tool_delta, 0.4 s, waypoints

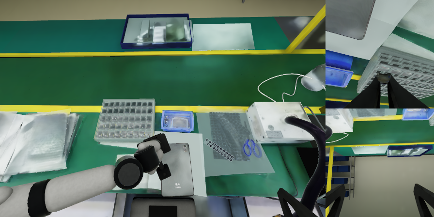R 236 272 -22, 4 61 79, -100 -1 6, 89. L -56 559 141, -16 91 38, -92 0 -39, 8. Camera 652, -2 88 47, 100 3 0

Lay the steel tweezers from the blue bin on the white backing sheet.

L543590508491488484492
